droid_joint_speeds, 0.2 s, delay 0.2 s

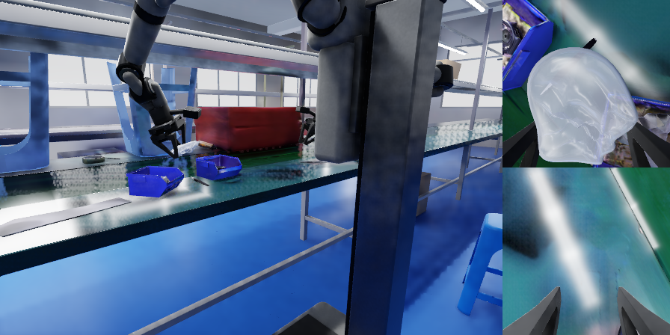R joints 60 77 59 -149 36 31 -49, 302 -201 101, 27 56 -78, 92 -40 3, 46. L joints -63 69 -85 -75 -21 -51 -32, 323 330 112, -5 -38 -92, -70 67 -24, 67. Camera -455 676 237, 76 -61 -21, -62 -78 0

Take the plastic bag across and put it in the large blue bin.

[-0.59, 0.38, -0.60, 0.14, 0.11, 0.90, 0.40, 0.50, -0.16, 0.06, -0.17, -0.14, -0.74, 0.60, -0.09, 0.30]
